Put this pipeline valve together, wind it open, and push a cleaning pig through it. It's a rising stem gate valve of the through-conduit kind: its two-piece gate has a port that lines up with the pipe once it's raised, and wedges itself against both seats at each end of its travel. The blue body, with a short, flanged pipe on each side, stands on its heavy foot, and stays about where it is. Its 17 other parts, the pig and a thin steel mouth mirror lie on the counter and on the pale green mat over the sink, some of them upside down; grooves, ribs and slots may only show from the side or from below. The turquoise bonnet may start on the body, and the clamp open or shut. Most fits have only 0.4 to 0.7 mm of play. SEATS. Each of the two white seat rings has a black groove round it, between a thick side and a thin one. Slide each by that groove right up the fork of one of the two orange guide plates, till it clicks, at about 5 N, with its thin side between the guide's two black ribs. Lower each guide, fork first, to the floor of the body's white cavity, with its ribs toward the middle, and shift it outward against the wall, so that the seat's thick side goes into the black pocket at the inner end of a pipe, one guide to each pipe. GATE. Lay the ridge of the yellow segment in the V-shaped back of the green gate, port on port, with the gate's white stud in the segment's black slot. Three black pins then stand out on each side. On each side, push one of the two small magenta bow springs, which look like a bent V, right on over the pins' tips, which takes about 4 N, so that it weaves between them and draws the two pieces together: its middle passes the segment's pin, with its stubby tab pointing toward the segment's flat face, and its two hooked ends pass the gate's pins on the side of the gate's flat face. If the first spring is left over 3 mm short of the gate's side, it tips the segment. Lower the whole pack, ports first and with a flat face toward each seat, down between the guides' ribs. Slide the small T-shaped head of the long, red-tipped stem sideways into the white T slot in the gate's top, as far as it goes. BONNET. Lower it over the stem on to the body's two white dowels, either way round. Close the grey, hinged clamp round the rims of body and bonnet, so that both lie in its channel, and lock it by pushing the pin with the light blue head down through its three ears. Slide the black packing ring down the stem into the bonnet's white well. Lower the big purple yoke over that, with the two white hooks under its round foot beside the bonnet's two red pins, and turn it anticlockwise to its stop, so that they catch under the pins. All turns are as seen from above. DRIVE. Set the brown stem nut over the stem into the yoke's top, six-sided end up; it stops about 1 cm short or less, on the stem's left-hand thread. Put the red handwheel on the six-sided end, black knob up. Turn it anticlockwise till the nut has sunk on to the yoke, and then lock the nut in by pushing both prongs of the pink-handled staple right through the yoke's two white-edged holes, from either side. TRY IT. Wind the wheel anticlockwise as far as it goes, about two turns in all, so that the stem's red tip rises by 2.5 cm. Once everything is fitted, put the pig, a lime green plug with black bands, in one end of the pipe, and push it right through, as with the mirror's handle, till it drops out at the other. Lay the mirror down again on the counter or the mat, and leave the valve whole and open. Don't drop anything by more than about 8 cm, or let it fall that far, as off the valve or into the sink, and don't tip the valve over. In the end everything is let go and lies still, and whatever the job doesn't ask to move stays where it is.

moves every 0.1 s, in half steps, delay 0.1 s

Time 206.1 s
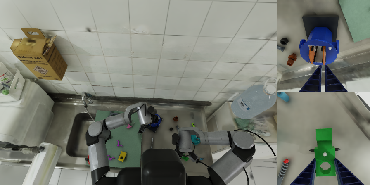C561 R566782285518597484433500425038e616686284 L520761344522595521417507555009e443706305

R482486513501464502490e486506515
R483488514500464500490e485508518
R480490514500464500490
R480492514500466500490
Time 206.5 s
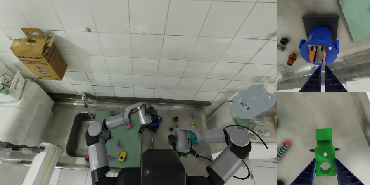C561 R562780287521597490456500410038e612686288 L520761344522595521417507555009e443706305

R478492515501466502490
R478494515501464502490
R479496516502464499490
R478498517502464499490
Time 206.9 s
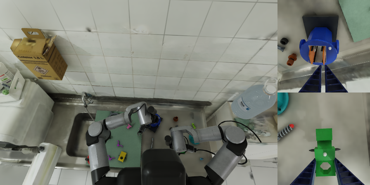C561 R558779290523597496481500402038e607686292 L520761344522595521417507555009e443706305

R475500517502464499490
R475502517502466499490
R475502517502464499490e479516516
R477504516502464499490e481520515
